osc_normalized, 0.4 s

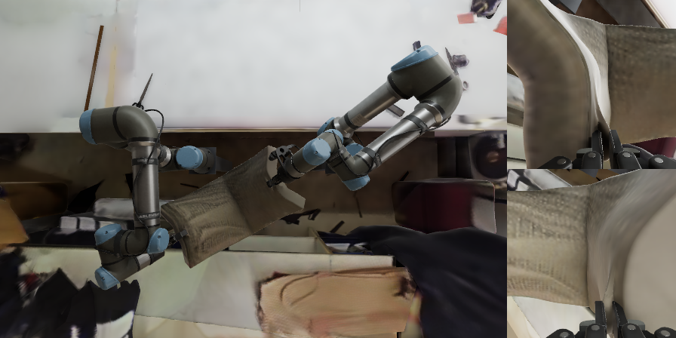R -128 -10 363, -34 47 -81, 41 -71 -58, 10. L -341 366 359, 28 -50 -82, 41 -71 57, 9. Camera -101 -12 1283, 4 8 -100, 0 -100 -8

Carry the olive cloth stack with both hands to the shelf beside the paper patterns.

[-0.131, 0.060, -0.008, 0.001, -0.018, -0.038, 0.99, -0.091, 0.089, -0.003, 0.001, -0.010, -0.030, 0.99]
